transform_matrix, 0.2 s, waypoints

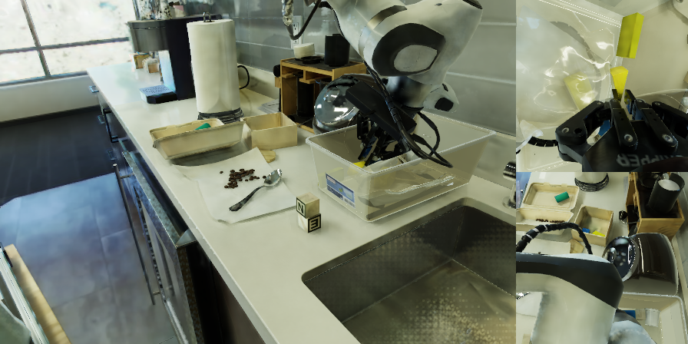R 723 -111 49, 6 41 -91, 14 90 42, 17. Camera 79 -440 377, 61 65 -45, 70 -71 -6
matrix: -0.988 0.141 0.057 0.723 0.152 0.898 0.413 -0.111 0.007 0.417 -0.909 0.049; gripper: 0.017

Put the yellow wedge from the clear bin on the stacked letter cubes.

matrix: -0.988 0.138 0.065 0.725 0.152 0.902 0.404 -0.114 -0.003 0.409 -0.913 0.047
